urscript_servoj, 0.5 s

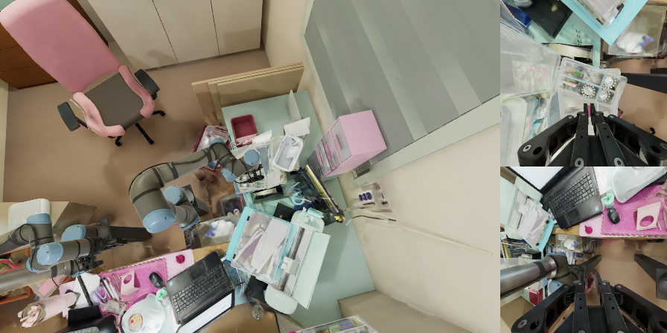R joints -3 -49 -121 -74 87 92, 165 23 347, 9 41 -91, -8 -90 -42, 22. L joints 10 -87 -113 -69 91 106, 48 745 179, 0 -1 -100, -11 -99 1, 8. Camera 366 594 1547, -25 11 -96, 39 92 1
servoj([-0.0478, -0.8557, -2.1137, -1.2986, 1.5180, 1.5989]) # right
rq_move(190) # right
servoj([0.1816, -1.5209, -1.9749, -1.1999, 1.5916, 1.8513]) # left
rq_move(232) # left

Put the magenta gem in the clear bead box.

servoj([0.0575, -1.4989, -2.1177, -1.0725, 1.5892, 2.0569]) # left
rq_move(255) # left
